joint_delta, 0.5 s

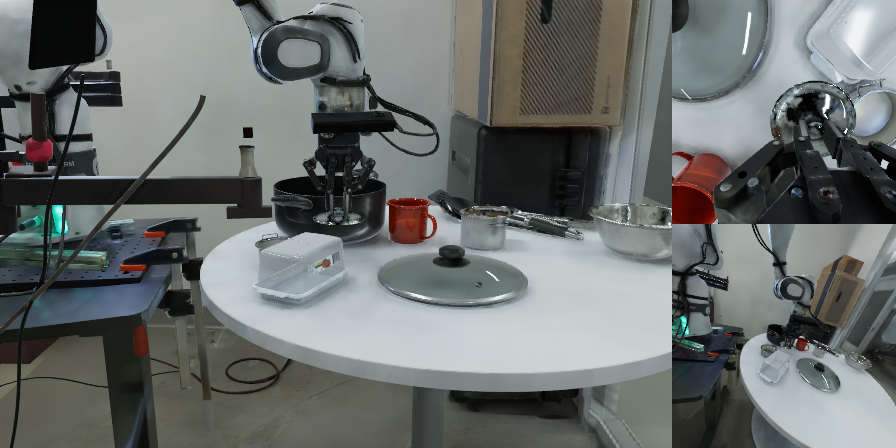R joints -26 16 20 -140 -13 155 -86, 480 -38 107, -1 0 -100, -100 -3 1, 18. Camera 341 -1095 346, 12 96 -25, 99 -13 0

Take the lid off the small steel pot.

R545616449564441549545482
